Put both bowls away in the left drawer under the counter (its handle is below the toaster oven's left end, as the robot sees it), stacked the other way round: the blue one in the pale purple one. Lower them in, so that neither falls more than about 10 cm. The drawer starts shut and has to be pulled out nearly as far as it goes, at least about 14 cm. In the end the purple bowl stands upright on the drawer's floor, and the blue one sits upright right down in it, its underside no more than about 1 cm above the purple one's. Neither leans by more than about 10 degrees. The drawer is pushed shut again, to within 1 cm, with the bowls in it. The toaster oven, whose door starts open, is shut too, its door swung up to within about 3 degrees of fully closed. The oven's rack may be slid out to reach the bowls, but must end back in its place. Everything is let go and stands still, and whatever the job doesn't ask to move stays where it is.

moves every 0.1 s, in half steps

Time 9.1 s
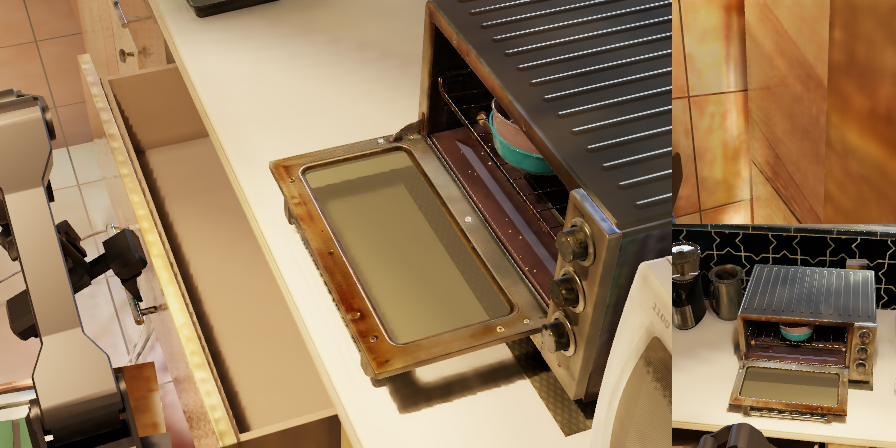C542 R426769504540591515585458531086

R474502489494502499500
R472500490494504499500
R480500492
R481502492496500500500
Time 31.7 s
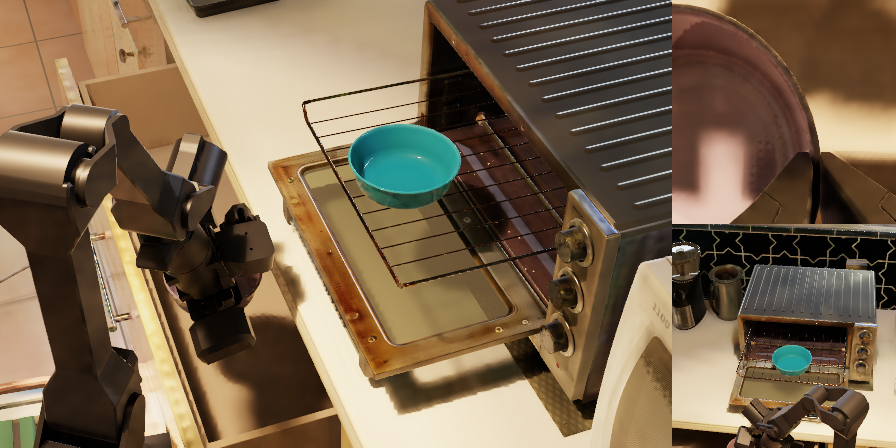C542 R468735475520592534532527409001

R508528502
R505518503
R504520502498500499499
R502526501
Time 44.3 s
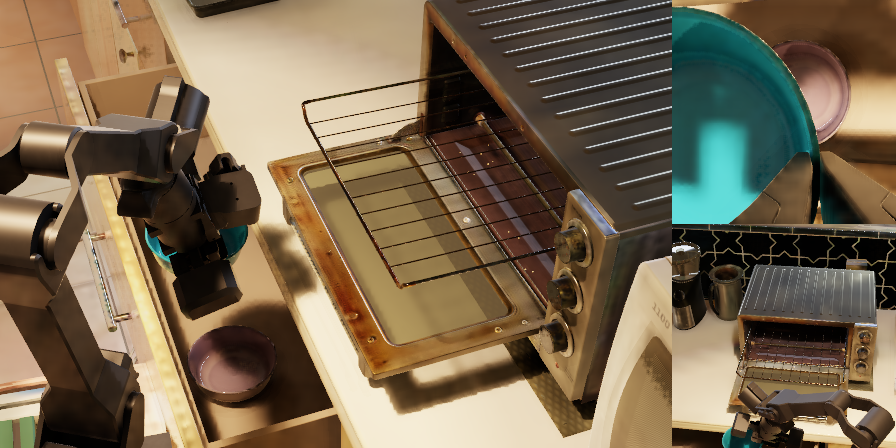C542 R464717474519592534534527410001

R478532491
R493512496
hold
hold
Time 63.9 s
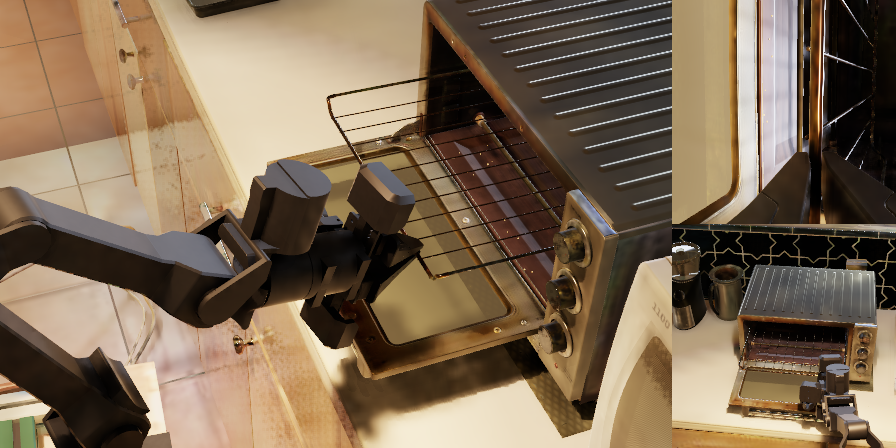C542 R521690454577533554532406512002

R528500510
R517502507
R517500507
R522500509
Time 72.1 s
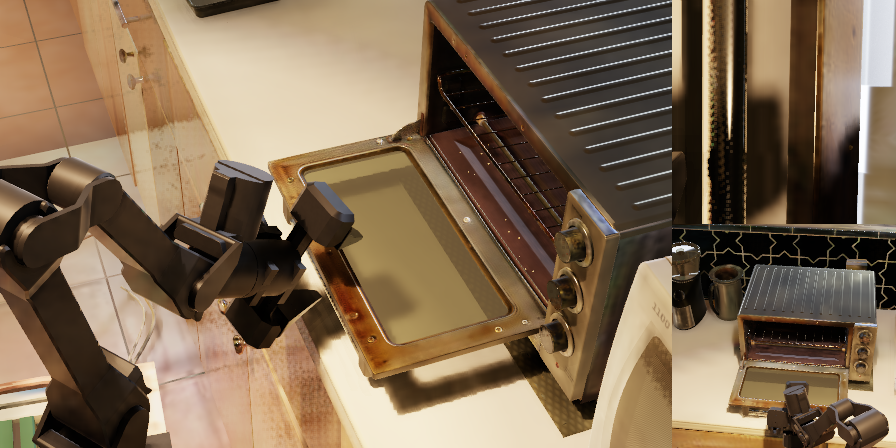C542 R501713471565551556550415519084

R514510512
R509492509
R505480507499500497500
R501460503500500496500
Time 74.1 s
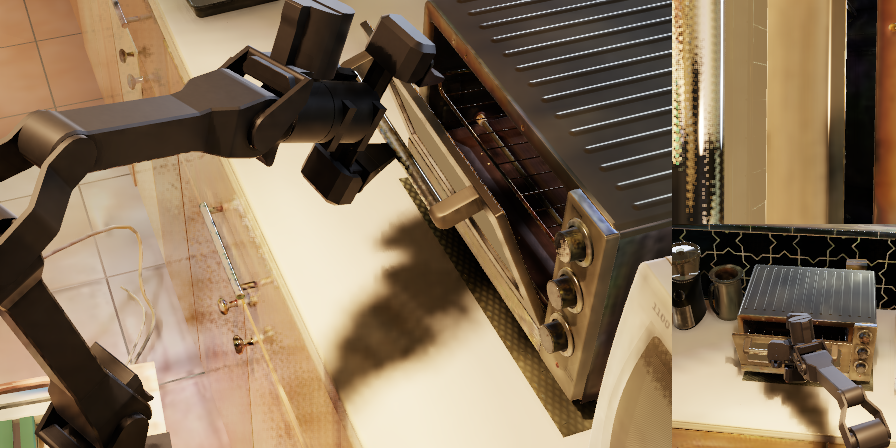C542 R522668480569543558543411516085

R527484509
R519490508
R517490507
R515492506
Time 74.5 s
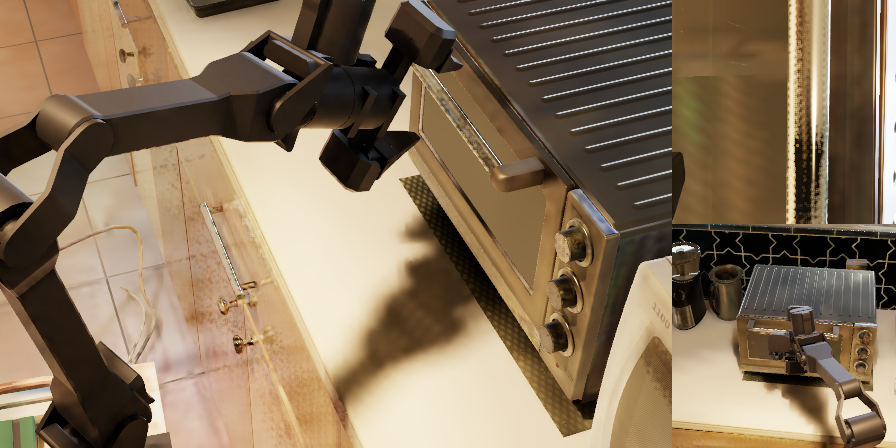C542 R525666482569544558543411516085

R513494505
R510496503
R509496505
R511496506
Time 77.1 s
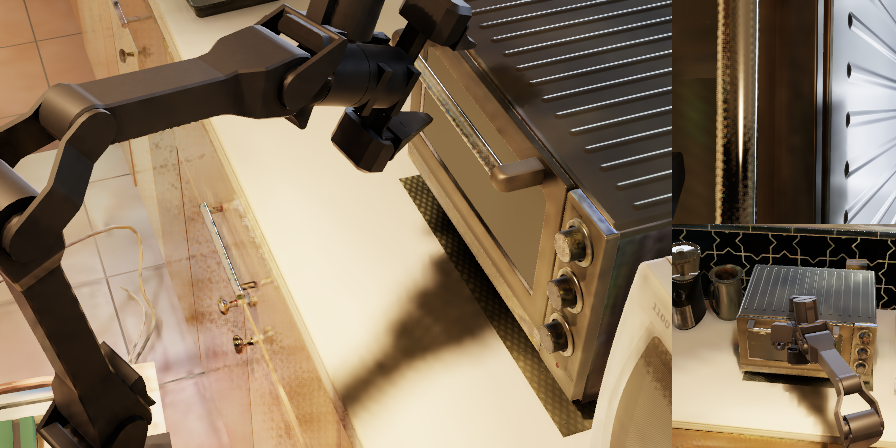C542 R527659481568544559543411517085

R436456476
R433452476
R431450477
R430452479
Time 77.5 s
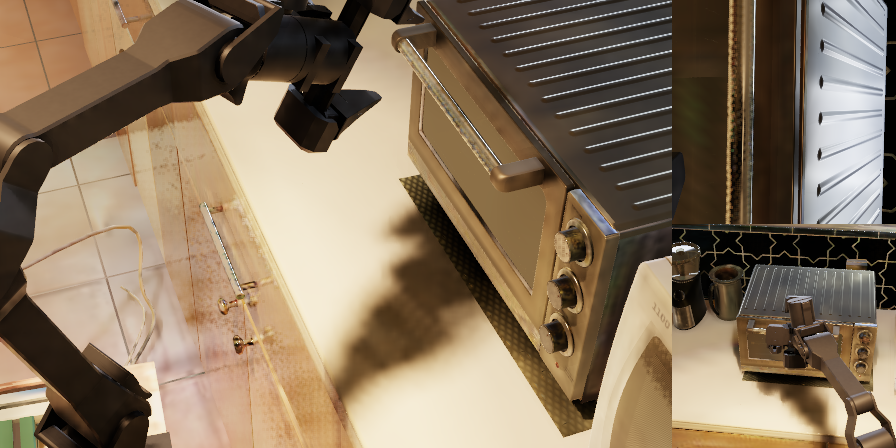C542 R513649477568544559542411517085

R457472487
R487490495
hold
hold
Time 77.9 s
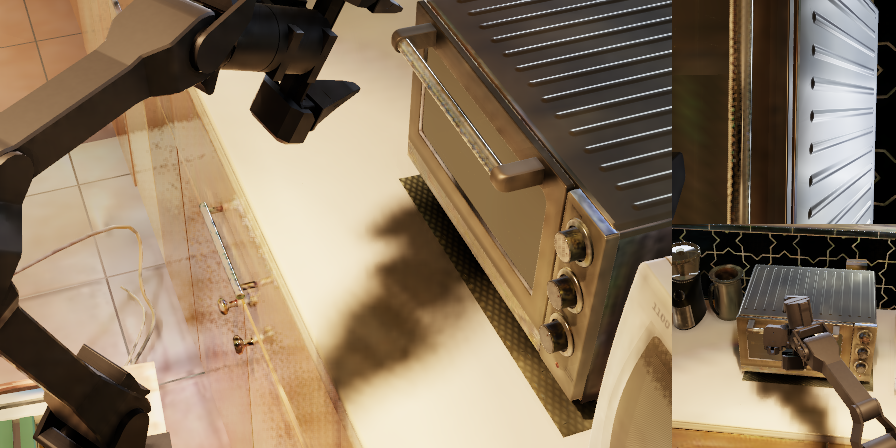C542 R510647475569543558542411517085

hold
hold
hold
hold
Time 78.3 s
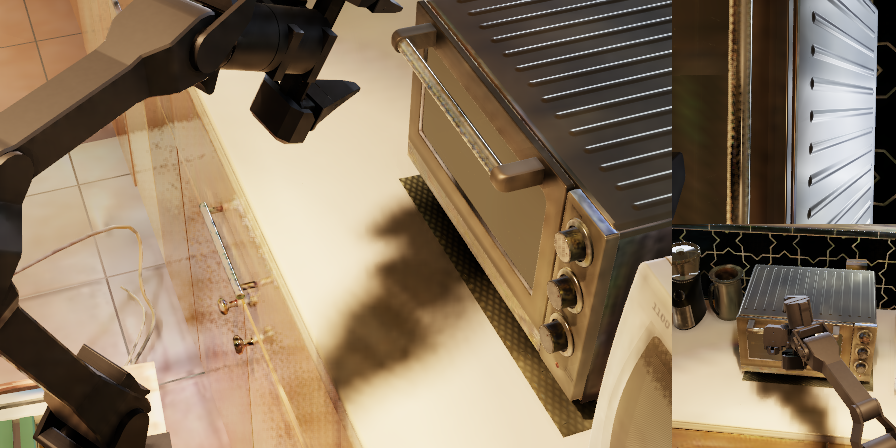C542 R510647475569543558542411517085

hold
hold
hold
hold
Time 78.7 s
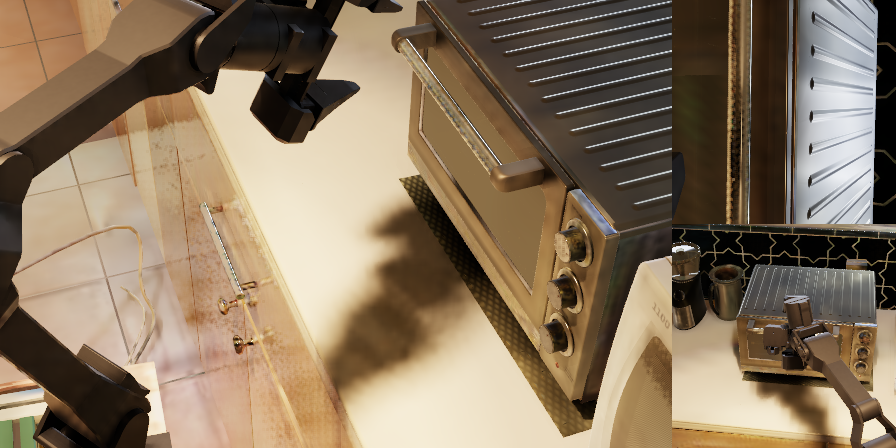C542 R510647475569543558542411517085

hold
hold
hold
hold
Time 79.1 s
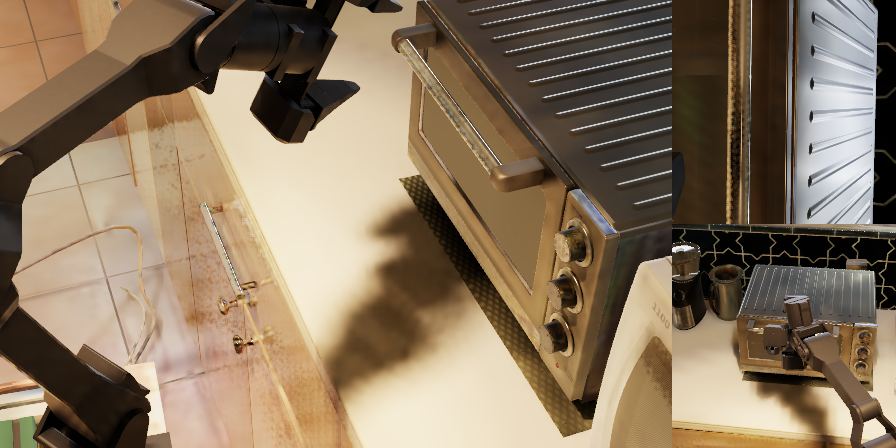C542 R510647475569543558542411517085

done
